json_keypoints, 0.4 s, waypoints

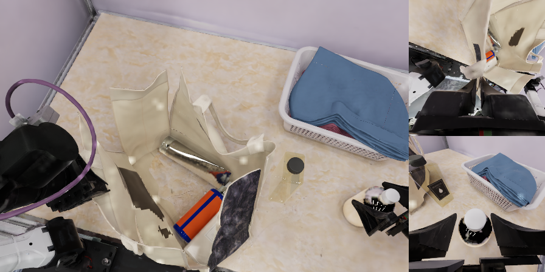R 273 -336 116, 74 66 -16, 67 -75 1, 86. L 110 206 263, 52 -17 -84, 51 -73 46, 7. Camera -11 -4 801, 44 9 -89, 24 -97 2
{"right": {"points": [184.7, -414.8, 135.6, 237.8, -296.5, 115.4, 308.6, -375.8, 116.8]}, "left": {"points": [48.3, 226.1, 363.3, 117.2, 196.3, 268.8, 103.7, 215.6, 256.5]}}

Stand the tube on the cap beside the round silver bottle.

{"right": {"points": [180.9, -392.4, 294.3, 237.4, -279.4, 258.3, 298.0, -365.9, 241.0]}, "left": {"points": [48.2, 226.1, 363.3, 115.5, 198.6, 267.3, 105.3, 213.1, 258.1]}}
